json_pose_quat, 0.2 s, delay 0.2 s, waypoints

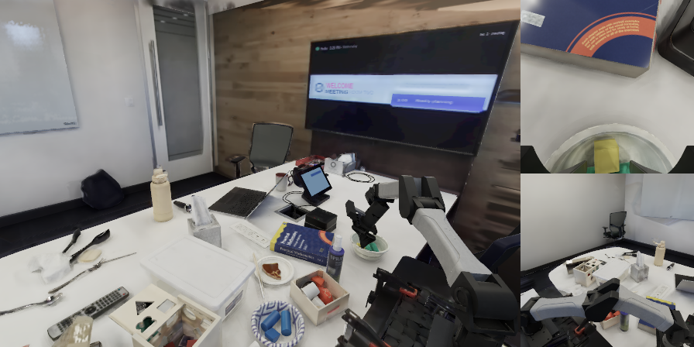R 351 -429 56, 40 13 -91, 48 -87 9, 47. Camera 92 542 669, 62 -71 -34, -75 -66 3
{"arm": {"position": [0.351, -0.429, 0.056], "rotation": [0.009, -0.943, -0.252, -0.215], "gripper": 0.047}}

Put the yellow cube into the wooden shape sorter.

{"arm": {"position": [0.351, -0.429, 0.034], "rotation": [0.016, -0.944, -0.253, -0.212]}}
